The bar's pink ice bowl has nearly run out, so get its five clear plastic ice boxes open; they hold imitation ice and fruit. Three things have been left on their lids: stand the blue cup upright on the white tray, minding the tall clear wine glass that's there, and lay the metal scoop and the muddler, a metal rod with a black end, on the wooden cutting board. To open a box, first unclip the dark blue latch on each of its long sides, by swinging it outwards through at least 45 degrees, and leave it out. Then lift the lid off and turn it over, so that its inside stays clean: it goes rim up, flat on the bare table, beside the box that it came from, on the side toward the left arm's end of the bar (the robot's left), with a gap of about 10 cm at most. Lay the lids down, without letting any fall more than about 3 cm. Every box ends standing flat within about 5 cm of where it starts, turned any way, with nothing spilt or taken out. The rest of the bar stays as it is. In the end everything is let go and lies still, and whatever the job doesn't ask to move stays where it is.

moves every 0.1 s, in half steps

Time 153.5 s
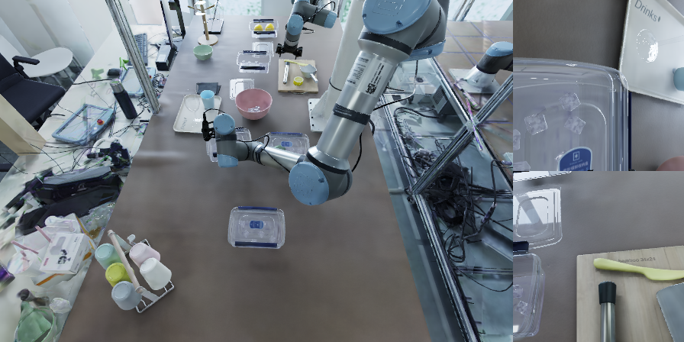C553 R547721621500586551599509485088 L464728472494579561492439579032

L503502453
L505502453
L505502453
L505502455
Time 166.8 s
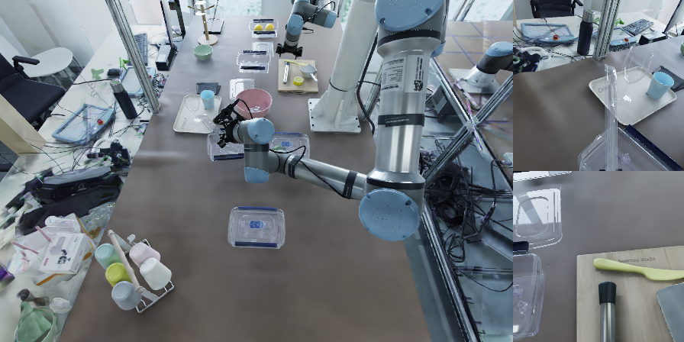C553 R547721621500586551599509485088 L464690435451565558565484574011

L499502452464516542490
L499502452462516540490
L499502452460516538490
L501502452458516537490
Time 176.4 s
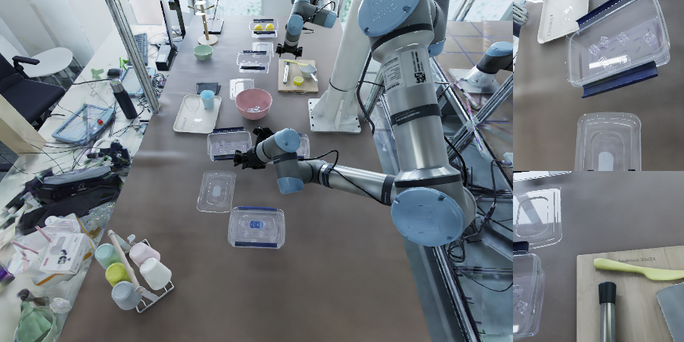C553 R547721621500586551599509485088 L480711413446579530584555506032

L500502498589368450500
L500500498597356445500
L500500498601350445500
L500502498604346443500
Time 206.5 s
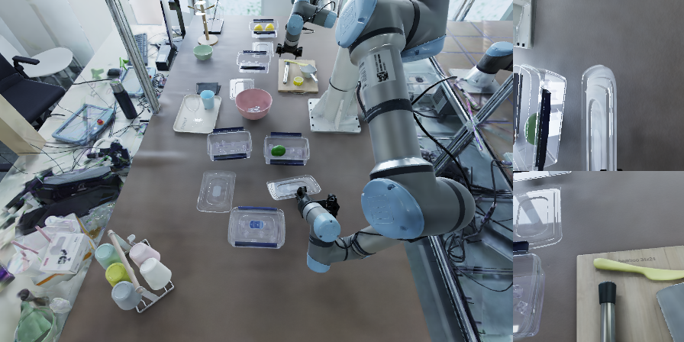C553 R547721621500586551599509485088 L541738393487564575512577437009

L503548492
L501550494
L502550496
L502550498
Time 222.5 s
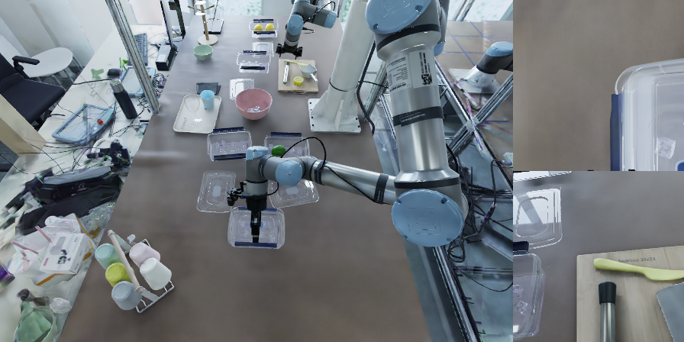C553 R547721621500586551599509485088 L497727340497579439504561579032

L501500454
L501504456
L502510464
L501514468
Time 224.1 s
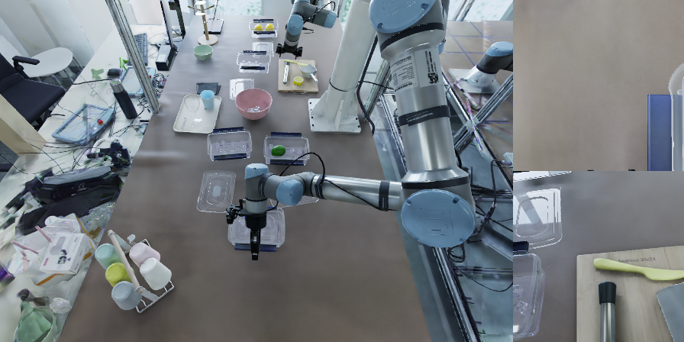C553 R547721621500586551599509485088 L496733328497579439504561579032

L502484502
L503472506
L503462508
L503468506
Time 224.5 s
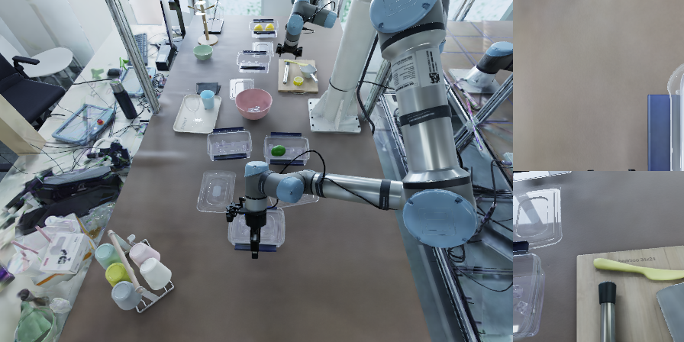C553 R547721621500586551599509485088 L496731328497579439504561579032

L503470514
L502474522
L503482530
L504490536
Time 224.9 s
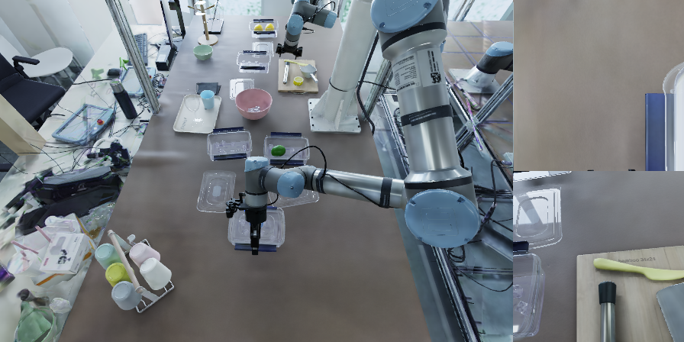C553 R547721621500586551599509485088 L496727331497579439504561579032

L504496542
L503500546
L503500546
L503502546
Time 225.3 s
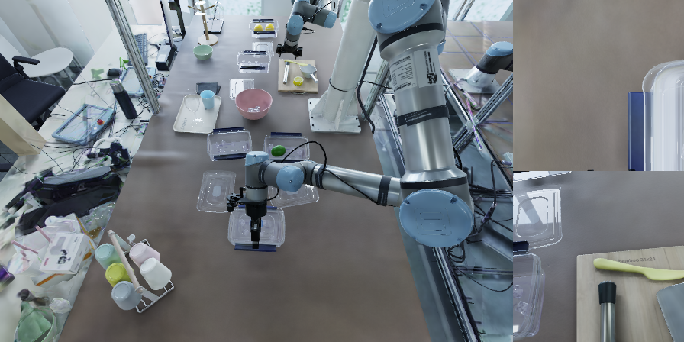C553 R547721621500586551599509485088 L497727336497579439504561579032

L503502546
L503502546
L503502546
L503502546
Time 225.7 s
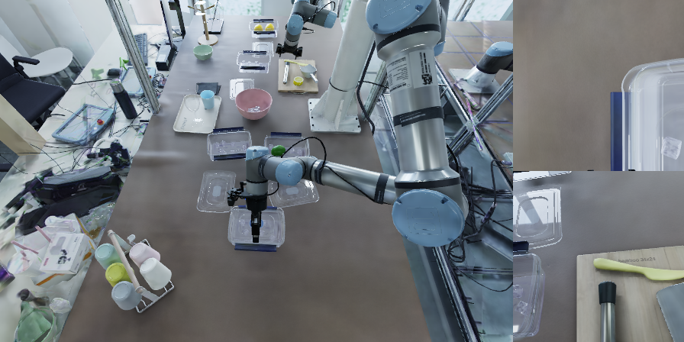C553 R547721621500586551599509485088 L497727341497579439504561579032

L503502546
L503502546
L503502546
L503502546
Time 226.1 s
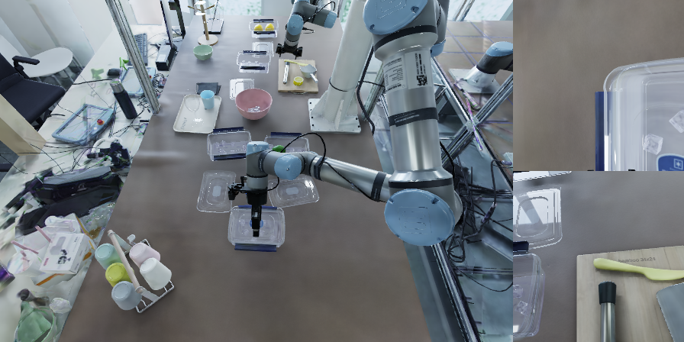C553 R547721621500586551599509485088 L497727347497579439504561579032

L503502546
L503502546
L503502546
L503502546
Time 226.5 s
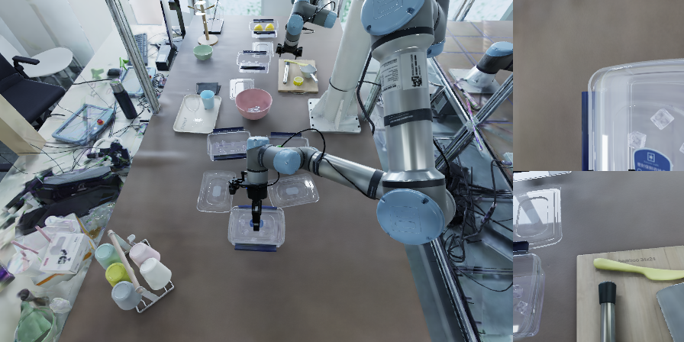C553 R547721621500586551599509485088 L497727352497579439504561579032

L503504546
L503504546
L503504546
L503502546
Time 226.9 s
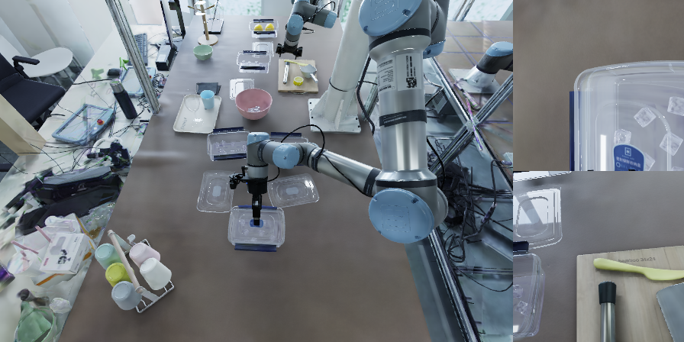C553 R547721621500586551599509485088 L498728357497579439504561579032

L503504544
L502504542
L502504540
L502506538
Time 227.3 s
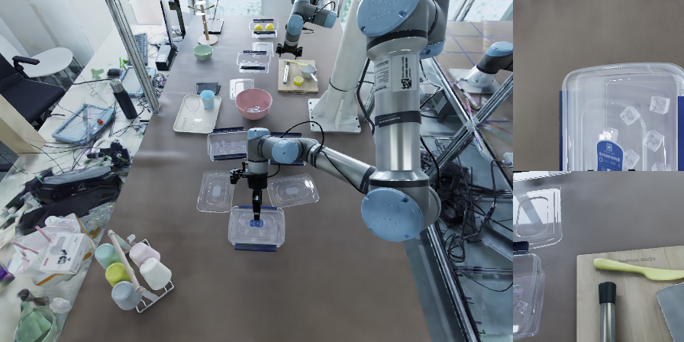C553 R547721621500586551599509485088 L498728363497579439504561579032

L504506534
L503506530
L503506526
L502504522
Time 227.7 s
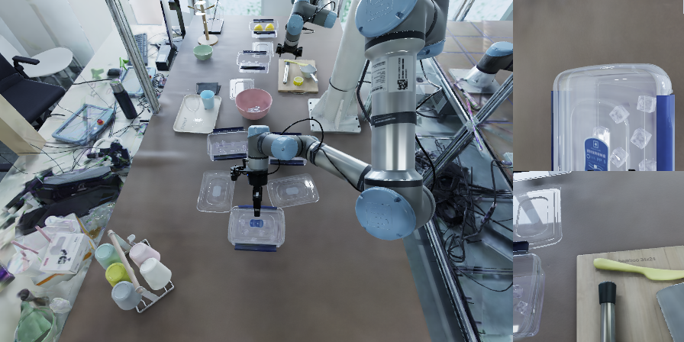C553 R547721621500586551599509485088 L498729367497579439504561579032

L502504520
L502502520
L502502520
L502500518
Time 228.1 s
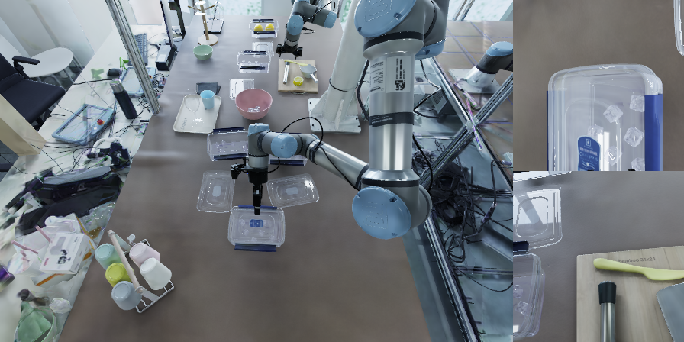C553 R547721621500586551599509485088 L498729369497579439504561579032

L500500518
L500500518
L500502520
L502502520
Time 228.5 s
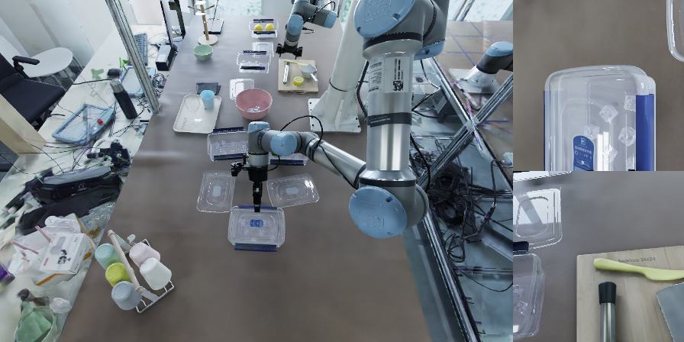C553 R547721621500586551599509485088 L498729372497579439504561579032

L502504520
L502508520
L502508518
L502510516
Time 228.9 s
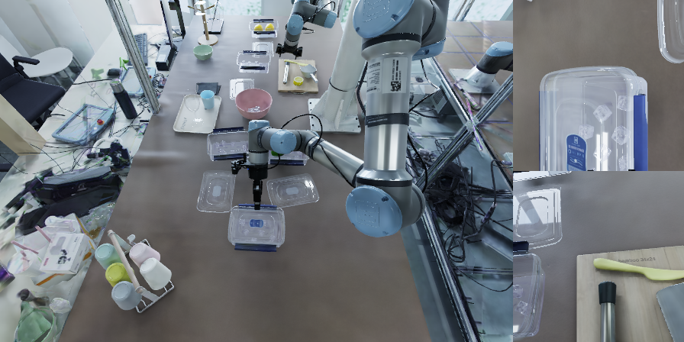C553 R547721621500586551599509485088 L498729374497579439504561579032

L503512512
L503512508
L503512506
L503512506
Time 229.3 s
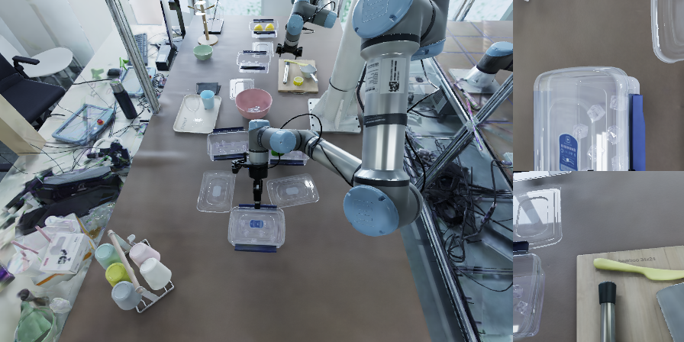C553 R547721621500586551599509485088 L499730376497579439504561579032

L501512506
L501510506
L500510504
L500510504
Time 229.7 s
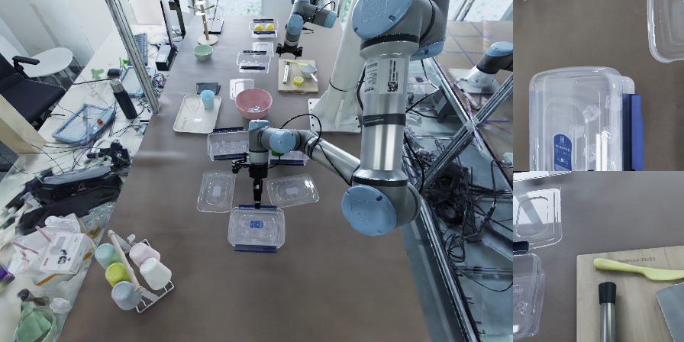C553 R547721621500586551599509485088 L499731376497579439504561579032

L500510502
L500510502
L502510502
L502510502
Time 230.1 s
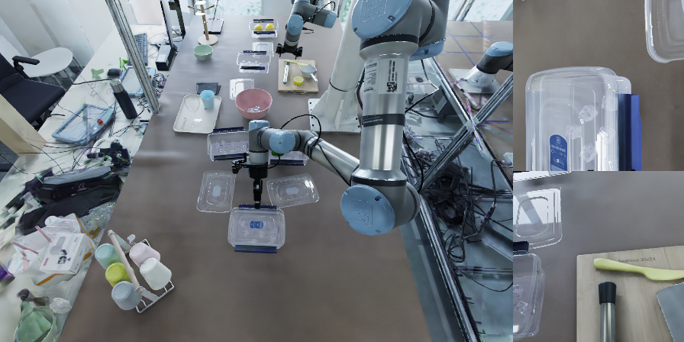C553 R547721621500586551599509485088 L499732377497579439504561579032

L502510502
L500510502
L500510502
L500508502
